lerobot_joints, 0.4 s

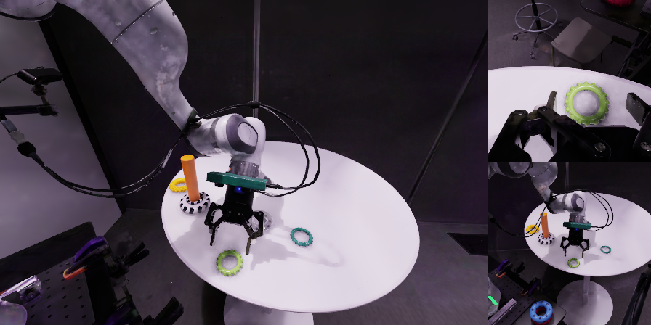R joints -2 36 -8 -110 -23 108 -23, 431 -176 45, -61 -36 -71, -50 86 -1, 83. Camera 254 -418 454, 60 63 -48, 72 -69 -1
{"j1.pos": -1.5, "j2.pos": 36.3, "j3.pos": -7.6, "j4.pos": -110.3, "j5.pos": -23.2, "j6.pos": 108.2, "j7.pos": -23.3, "grip.pos": 100}

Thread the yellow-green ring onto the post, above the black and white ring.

{"j1.pos": -1.7, "j2.pos": 37.8, "j3.pos": -7.8, "j4.pos": -110.2, "j5.pos": -23.1, "j6.pos": 109.3, "j7.pos": -23.1, "grip.pos": 100}
